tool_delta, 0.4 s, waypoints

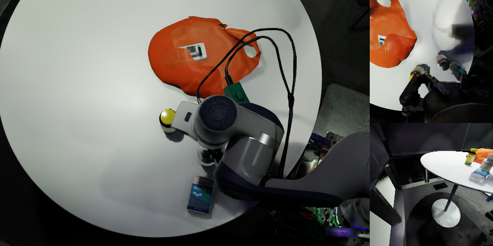R 51 1353 200, -2 100 -1, 40 0 -92, 74. Camera 1494, 0 98 18, 100 0 0

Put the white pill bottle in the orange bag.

R498522499500502498499
